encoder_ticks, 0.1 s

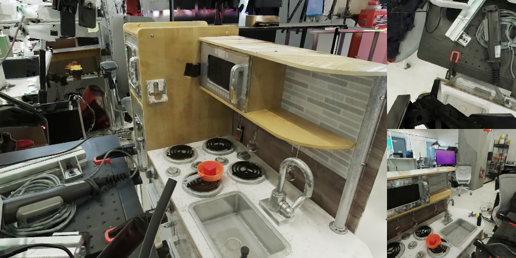R joints 3 -43 5 -155 -12 102 -10, 274 -24 493, -14 -28 -95, -35 91 -21, 88. Camera 295 -485 534, 31 85 -42, 94 -34 0
2083,1557,2101,281,1907,3208,1935,88

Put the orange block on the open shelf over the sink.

2105,1672,2101,327,1958,3309,1906,88
